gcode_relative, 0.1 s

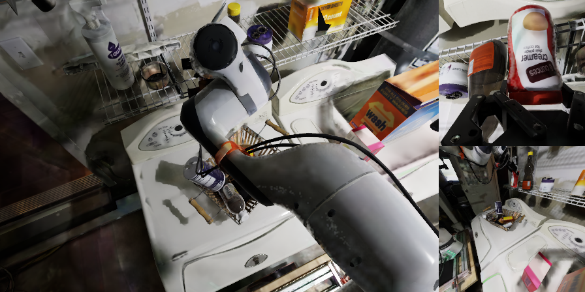R 707 -9 429, 67 -22 -71, 29 96 -2, 67. Camera 196 184 909, 45 -20 -87, -40 -91 0

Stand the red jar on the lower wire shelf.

G91 G1 X22.2 Y2.3 Z-2.7 A-0.5 B-1.3 C-0.7 S27.2
